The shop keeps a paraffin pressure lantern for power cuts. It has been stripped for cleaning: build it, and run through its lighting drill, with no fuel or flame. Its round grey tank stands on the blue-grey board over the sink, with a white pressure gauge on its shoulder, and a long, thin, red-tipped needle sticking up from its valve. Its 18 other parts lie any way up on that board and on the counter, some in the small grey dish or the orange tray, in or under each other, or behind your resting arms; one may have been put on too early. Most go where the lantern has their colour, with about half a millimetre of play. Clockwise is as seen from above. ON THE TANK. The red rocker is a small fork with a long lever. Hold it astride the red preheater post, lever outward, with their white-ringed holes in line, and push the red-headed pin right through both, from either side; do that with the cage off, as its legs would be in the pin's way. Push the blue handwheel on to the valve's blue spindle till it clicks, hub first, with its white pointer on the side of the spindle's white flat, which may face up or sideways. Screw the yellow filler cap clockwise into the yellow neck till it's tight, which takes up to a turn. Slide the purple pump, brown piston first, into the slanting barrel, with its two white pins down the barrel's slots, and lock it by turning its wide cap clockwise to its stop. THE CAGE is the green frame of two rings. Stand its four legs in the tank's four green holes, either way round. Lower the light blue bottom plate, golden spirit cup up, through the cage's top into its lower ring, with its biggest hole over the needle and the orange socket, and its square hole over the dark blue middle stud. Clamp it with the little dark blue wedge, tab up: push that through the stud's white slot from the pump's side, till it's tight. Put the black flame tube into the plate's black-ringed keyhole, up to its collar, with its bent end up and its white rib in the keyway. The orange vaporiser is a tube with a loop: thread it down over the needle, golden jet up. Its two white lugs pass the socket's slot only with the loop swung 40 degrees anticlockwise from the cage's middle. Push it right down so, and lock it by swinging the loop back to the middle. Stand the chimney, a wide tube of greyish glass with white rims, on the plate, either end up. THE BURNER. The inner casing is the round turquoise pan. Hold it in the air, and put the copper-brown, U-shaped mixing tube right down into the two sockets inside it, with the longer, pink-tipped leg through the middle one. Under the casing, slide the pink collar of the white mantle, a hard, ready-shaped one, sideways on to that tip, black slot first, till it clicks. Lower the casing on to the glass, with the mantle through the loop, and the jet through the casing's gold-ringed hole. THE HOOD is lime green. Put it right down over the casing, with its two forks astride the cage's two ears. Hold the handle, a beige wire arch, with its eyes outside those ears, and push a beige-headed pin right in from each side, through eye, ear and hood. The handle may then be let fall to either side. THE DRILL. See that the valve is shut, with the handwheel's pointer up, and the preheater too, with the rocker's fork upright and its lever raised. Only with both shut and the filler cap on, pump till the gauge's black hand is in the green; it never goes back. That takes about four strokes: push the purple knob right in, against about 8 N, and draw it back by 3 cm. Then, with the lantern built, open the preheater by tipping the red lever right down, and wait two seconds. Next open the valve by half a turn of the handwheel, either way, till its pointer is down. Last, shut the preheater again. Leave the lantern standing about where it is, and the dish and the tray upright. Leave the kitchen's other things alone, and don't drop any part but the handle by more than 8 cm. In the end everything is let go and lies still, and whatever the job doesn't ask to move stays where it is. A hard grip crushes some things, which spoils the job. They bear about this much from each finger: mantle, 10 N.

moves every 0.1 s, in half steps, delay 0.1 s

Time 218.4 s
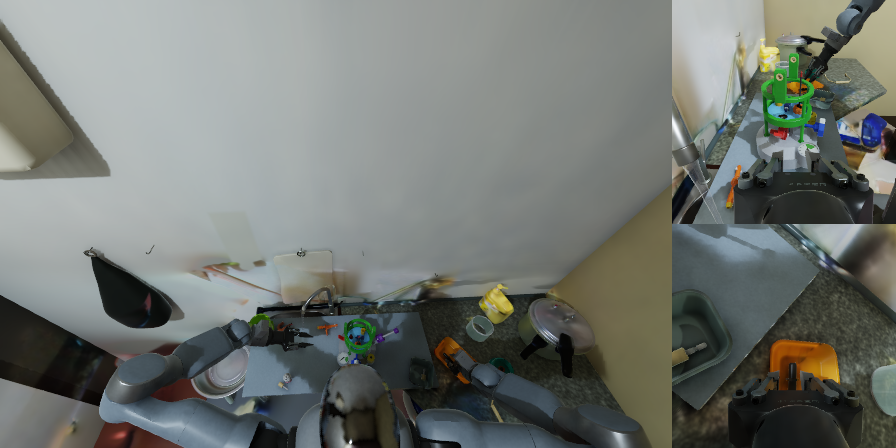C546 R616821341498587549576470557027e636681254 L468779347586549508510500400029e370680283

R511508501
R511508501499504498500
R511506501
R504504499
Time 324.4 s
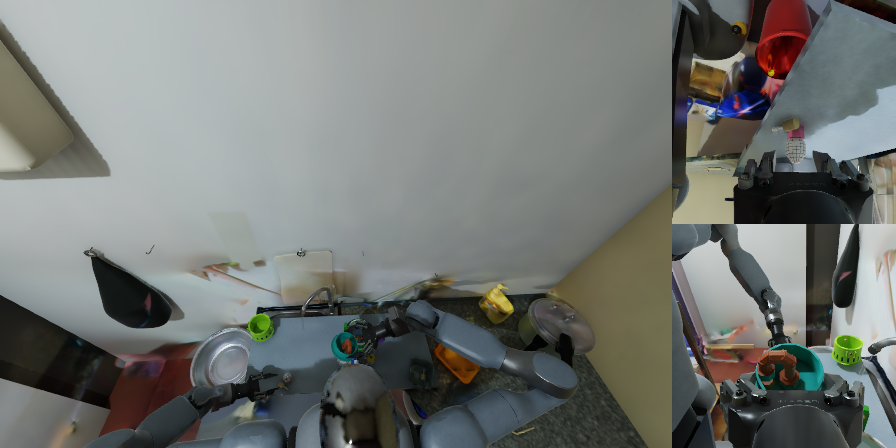C546 R496753331413546484486508599086e634705290 L431814319581549531465499594049e361700248

L494514502
L496512501
L496510501
L496506499
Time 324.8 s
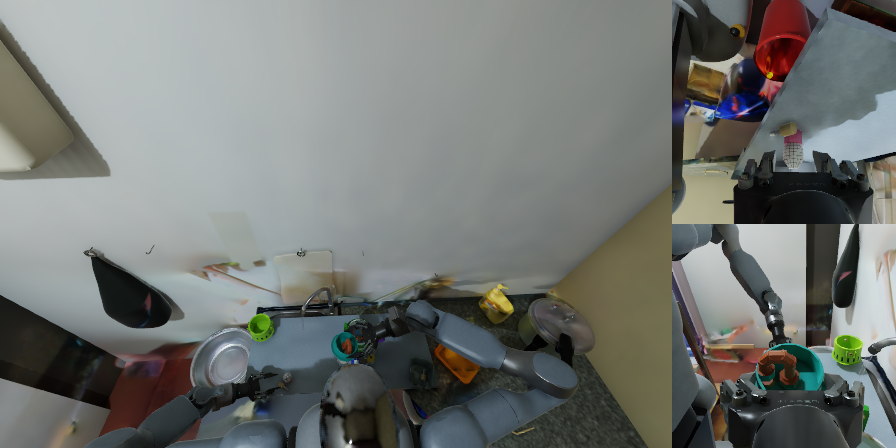C546 R496753331413546484486508599086e634705290 L431816319581550532464499593049e361702248

L497504497
L497504497
L497504497
L497504497
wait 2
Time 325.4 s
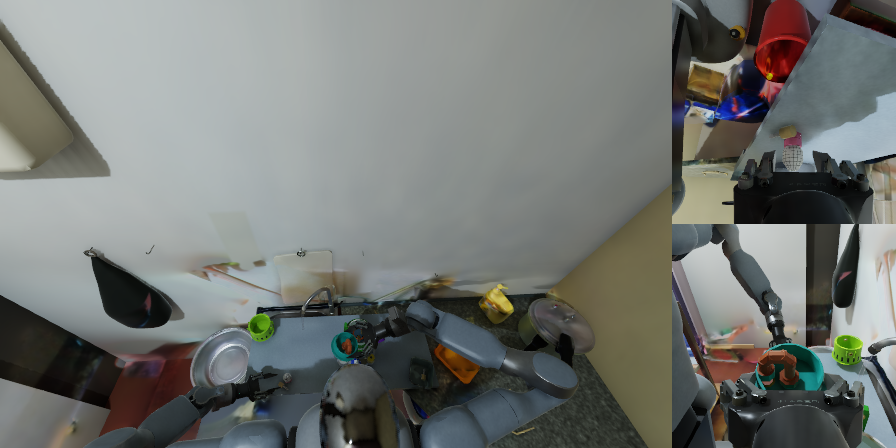C546 R496753331413546484486508599086e634705290 L430817319581550532464500593049e361702249

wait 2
L514508506500500500495
L526516511500500500495
L530514510500500500495
L525510507
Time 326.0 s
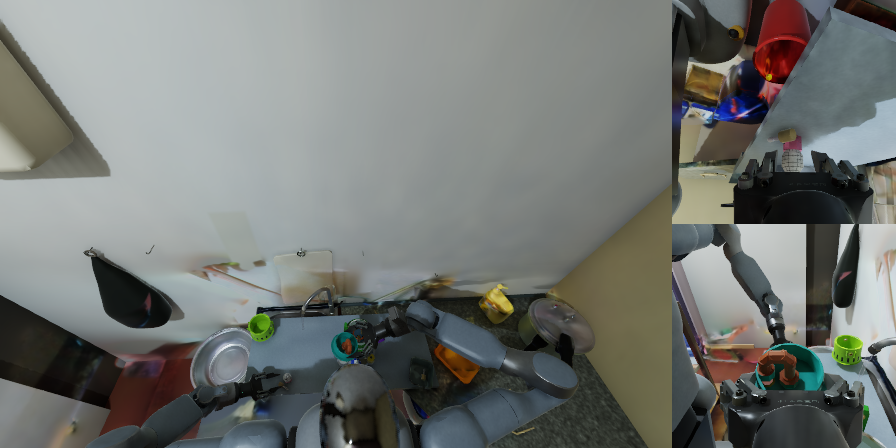C546 R496753331413546484486508599086e634705290 L433819321580550532464499593045e361704250

L522508504
L518506505
L511504503
L509502502
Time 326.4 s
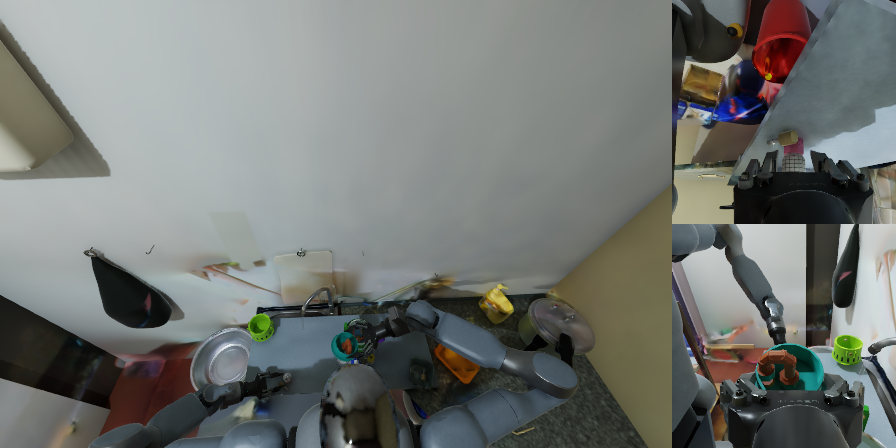C546 R496753331413546484486508599086e634705290 L436821322580550532463499593043e361707251

L511502503
L513504502
L514504504
L511504503
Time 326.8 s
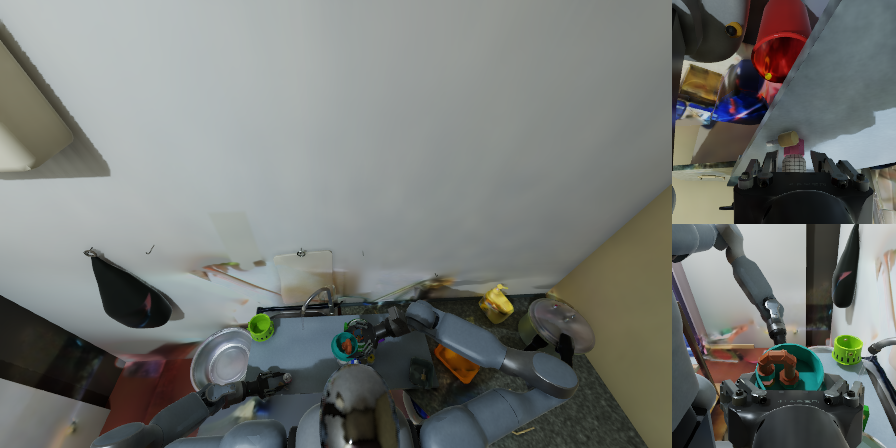C546 R496753331413546484486508599086e634705290 L438822322580550532463499593043e361708252

L507502502500500500495
L504500501500500500495
L504498499500502500495
L504498499499502498495
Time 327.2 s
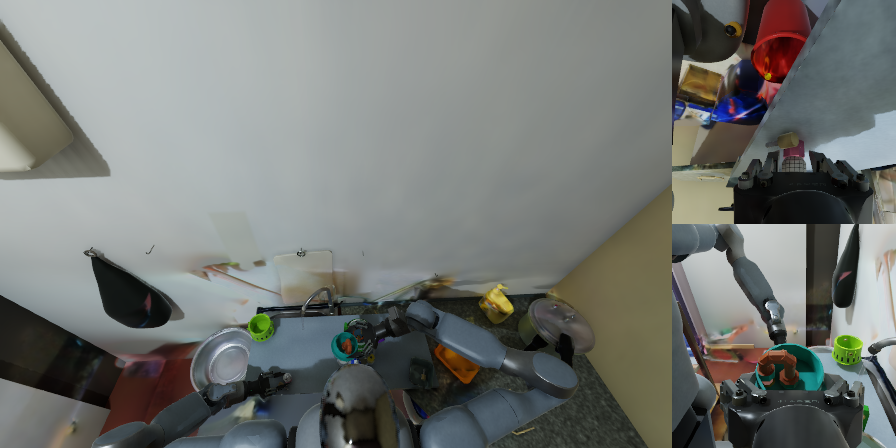C546 R496753331413546484486508599086e634705290 L439823323580551532464499593039e361709252

L502498501499500498495
L499498504500500500495
hold
hold
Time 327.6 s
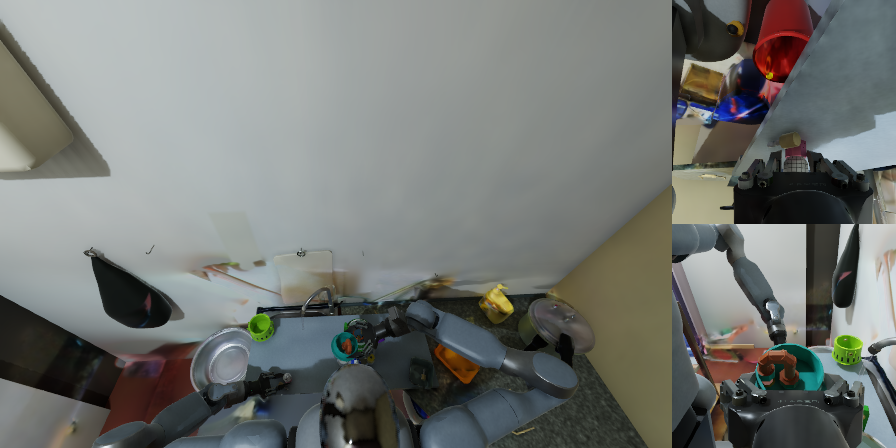C546 R496753331413546484486508599086e634705290 L439823322581550531464500593033e361709252

hold
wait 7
L500500500500500500495
L500500500500500500495
L500500500500500500495
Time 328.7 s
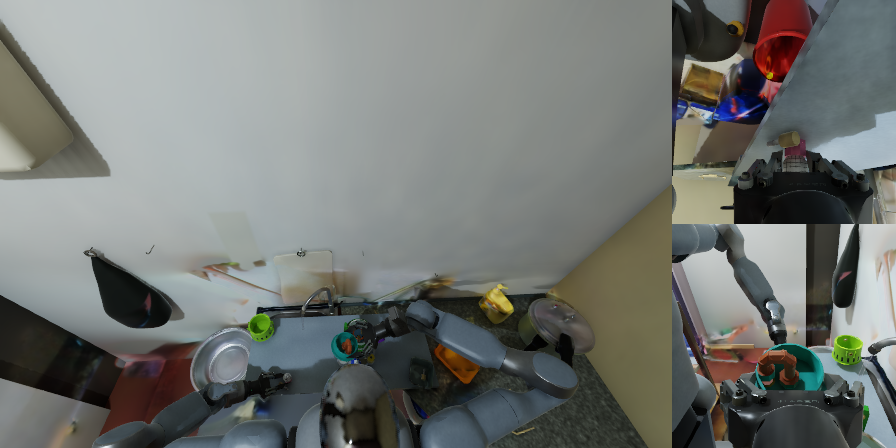C546 R496753331413546484486508599086e634705290 L439823322581550531464500593030e361709252

hold
hold
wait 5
R500494500494502493490 L502470499498498501500
R502490499489506484490 L504442499
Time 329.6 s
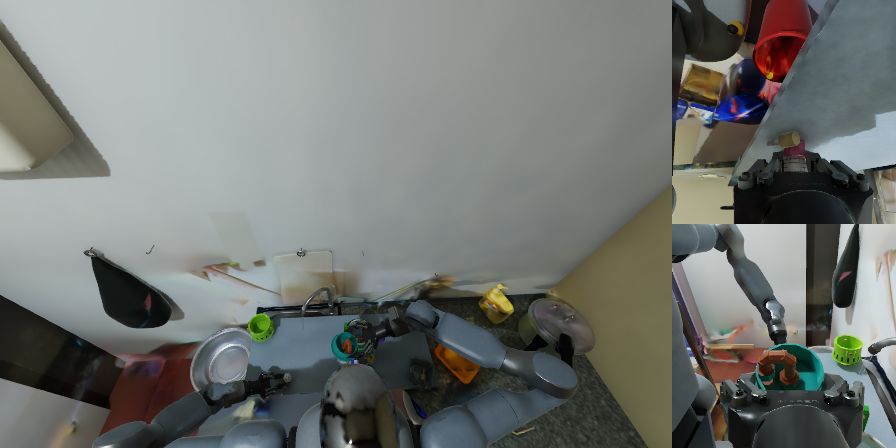C546 R496753331413547483486510599086e634704291 L439822322580551531464500593028e361708252

R500480500487508477490 L520446496486494496500
R500478500483508472490 L535468492470488492500
R500476500483508472490 L541476490467486493500
R501476504483510472490 L538476493469486493500
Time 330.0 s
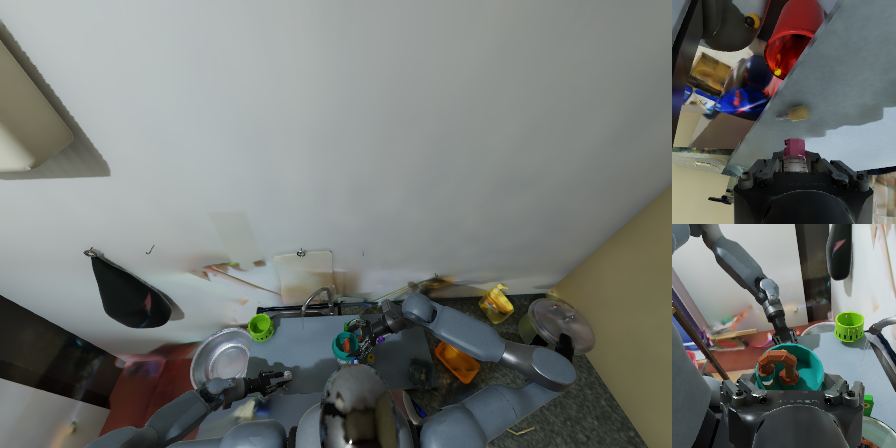C546 R497750330422559482495524597086e632699295 L441814322579554529457515589028e361702248

R504478505483510470490 L539476490469486493500
R506480507482510468490 L536478489467486493500
R510490512494506479490 L537476491467488493500
R508498514502504493490 L537476491467488493500
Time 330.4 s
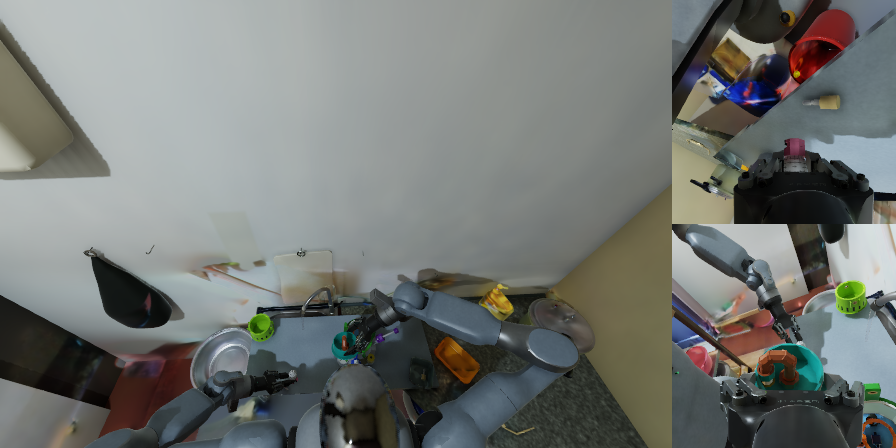C546 R497745329433571477507536593086e624677300 L448810320578557524448538576028e361700247

R504502505e484462490 L536476493469486495500
Re480452489 L535478492469486495500
L535478492467486493500
L535480492467486493500
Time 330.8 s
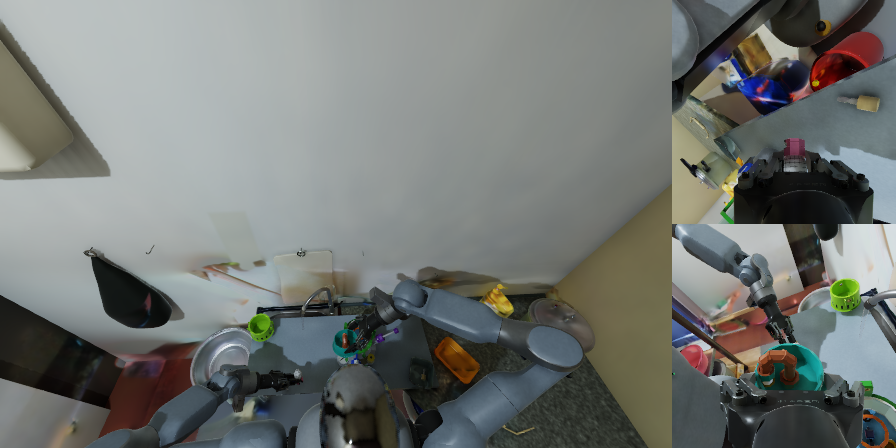C546 R497745330434572478508536593086e620668298 L454806319578560519442557558028e361700247

Re479460492 L537480491469486495500
Re472446490 L537480491469486495500
L537478491467486493500
L535478492467488493500
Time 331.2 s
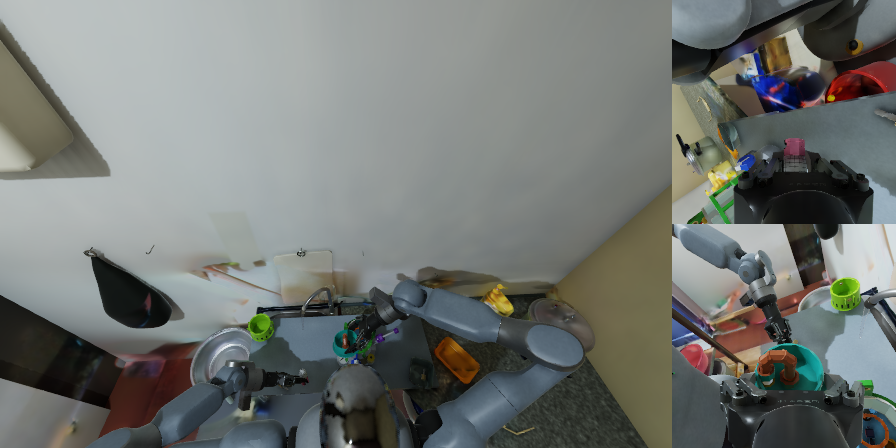C546 R497746330434572478508536593086e618664298 L460803317579561513439572534028e361702247

Re472452490 L535480492469488495500
Re465442488 L535480492469486495500
R503502503 L534480490467486493500
L534480490467486493500
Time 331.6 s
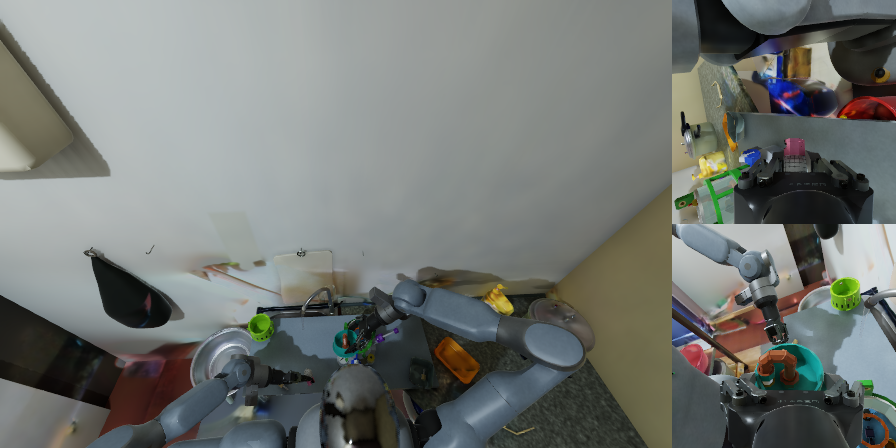C546 R497745330434572478508536593086e615658296 L466799316580560507440580508028e361705249

Re470460492 L533482492467488495500
Re466452489 L534480490467488495500
L533480492469486495500
L533482490467486495500
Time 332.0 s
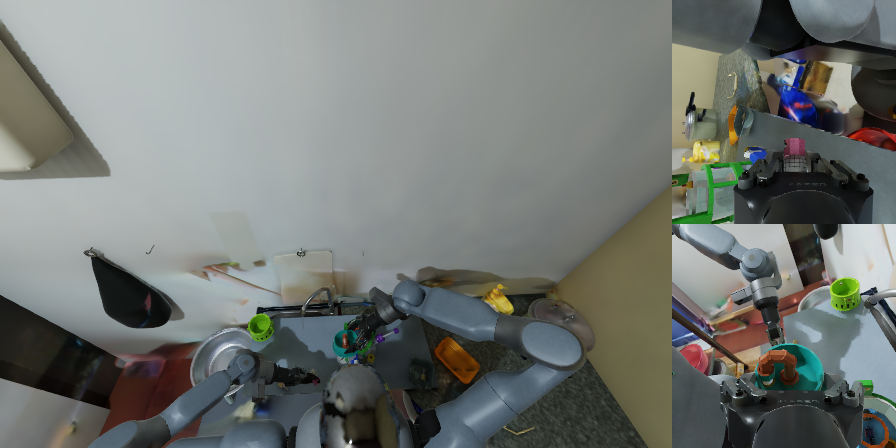C546 R497746330434572478508536593086e612654295 L472795314582557501444580481028e361708252

L533482490467486495500
Re470466492 L533480490469488495500
Re469464493 L534480490467488493500
L533482490467486493500
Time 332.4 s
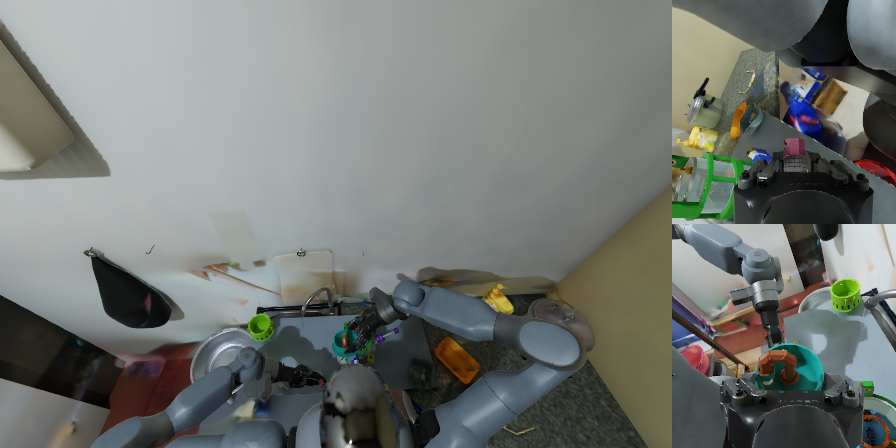C546 R497745330434572478508536593086e609651295 L478791313584554496451574455028e361711254

L531482491467486495500
L532482488467486495500
L534482488467486495500
Re478478496 L533484486465488496500e502528506
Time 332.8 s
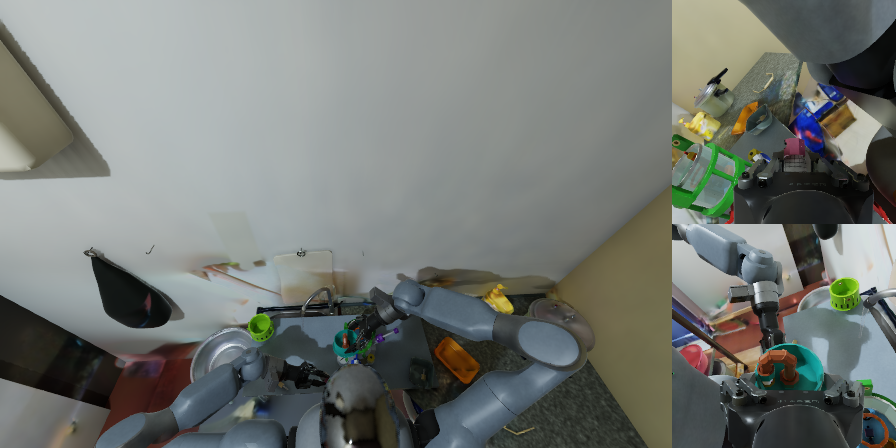C546 R498746330434572478509536593086e608650294 L484787312587549494460562432028e361715257

Re478478496 L533482486467488493500e504528505
L533484484465486494500
L533486484465486494500
L533482484465486494500
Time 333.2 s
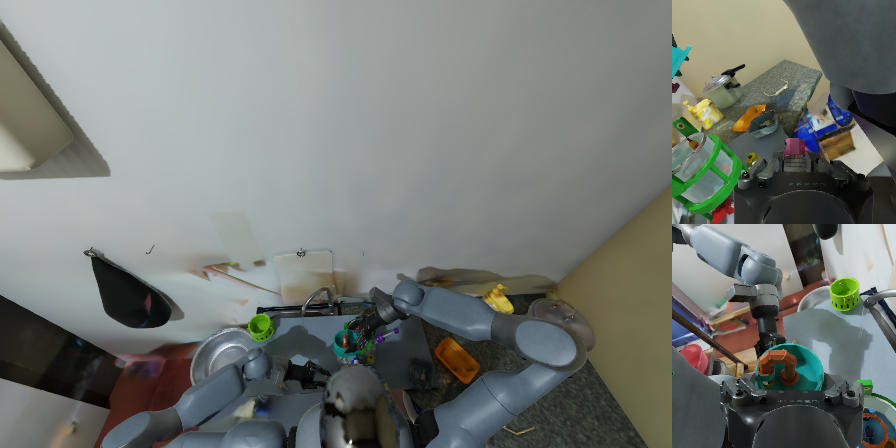C546 R498746330434572478509536593086e606647294 L491782311590543493473542413028e361719259

L532484482465486494500
L534484481465488494500
L534484481465488494500
Re487488498 L532484482465486494500
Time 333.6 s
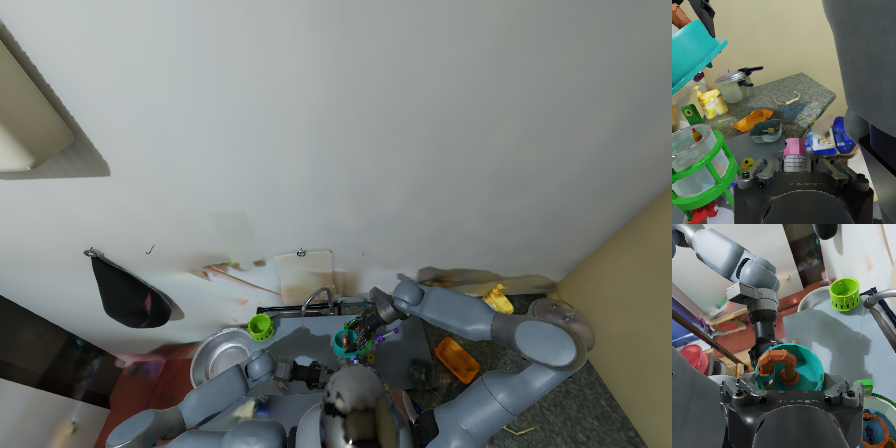C546 R498746330434572478509536593086e605647294 L496779310592538493483522404028e362721260

Re487488498 L529480485466488489500
L527476486466490483500
L519476492472490477500
L510478499477492471500
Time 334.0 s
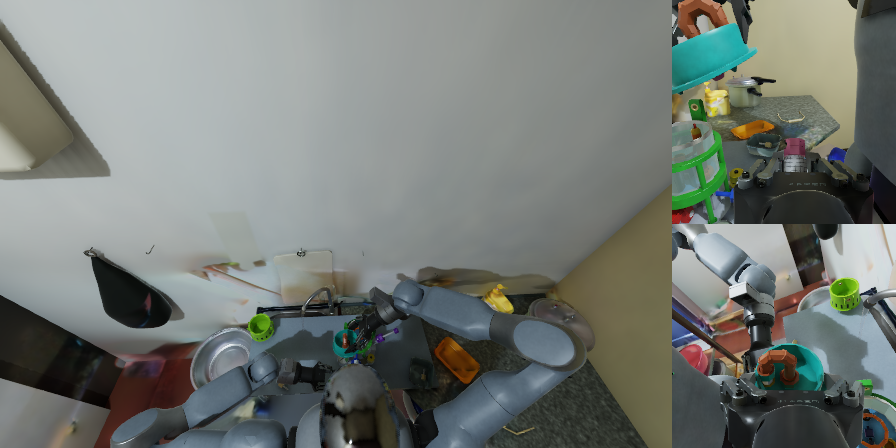C546 R498746330434572478509536593086e604645293 L502774309596527493493500400028e362724261

L503476503480494468500
L499478504482494468500
L500478506483494465500e509538495
L499478504483494465500e511546495
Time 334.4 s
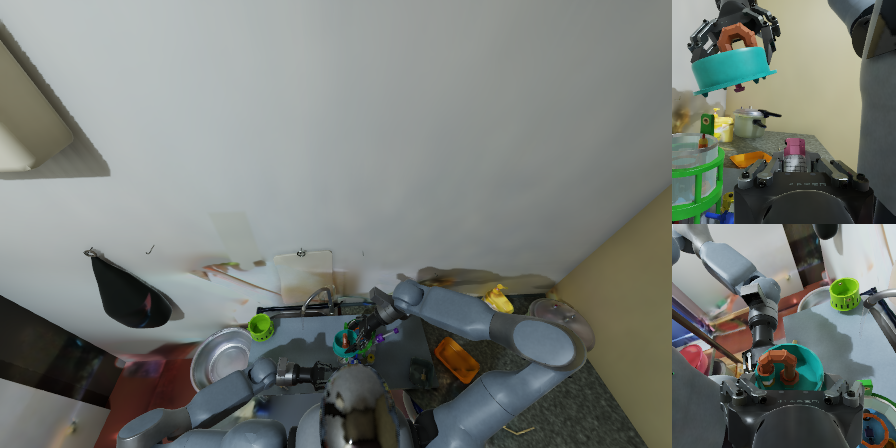C546 R498746330434572478509536593086e604645293 L503767310600502496497489401028e363728261

L500478506483494465500
L500476506484494467500
L500476506484494467500
L499476504485494465500
